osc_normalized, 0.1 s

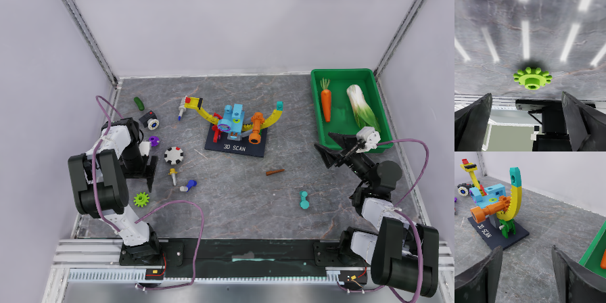R 295 -235 202, 76 64 14, 65 -76 0, 55. L 205 367 54, -21 6 -98, 0 -100 -6, 80. Camera -149 24 948, 48 4 -88, 1 -100 -4

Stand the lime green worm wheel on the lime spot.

[0.000, 0.000, 0.000, 0.000, 0.000, 0.000, -0.35, 0.000, 0.000, 0.000, 0.003, -0.002, -0.006, -1.00]
